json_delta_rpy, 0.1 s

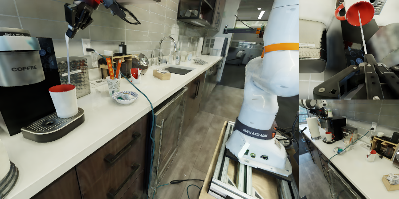R 610 341 347, 43 35 -83, -45 88 14, 1. Camera 80 646 351, 49 -78 -40, -83 -55 5

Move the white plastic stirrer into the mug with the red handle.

{}
